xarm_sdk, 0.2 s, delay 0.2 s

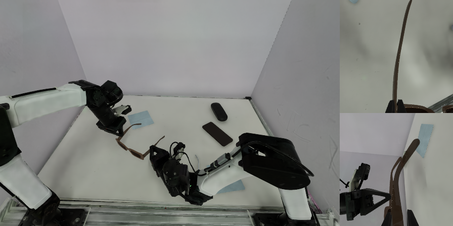R 217 72 142, 86 50 -9, -1 -15 -99, 15. L 288 219 150, 11 -24 -96, -43 -89 17, 3. Camera -172 9 674, 75 0 -66, 2 -100 2
right.set_servo_cartesian([217.3, 72.2, 141.6, -95.0, -6.9, -59.1])
right.set_gripper_position(130)
left.set_servo_cartesian([287.9, 218.7, 150.0, 170.0, -11.6, -23.7])
left.set_gripper_position(25)

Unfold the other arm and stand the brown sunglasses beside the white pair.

right.set_servo_cartesian([223.7, 64.9, 142.2, -94.1, -5.4, -62.3])
right.set_gripper_position(77)
left.set_servo_cartesian([294.5, 217.7, 152.8, 170.9, -12.1, -22.5])
left.set_gripper_position(0)
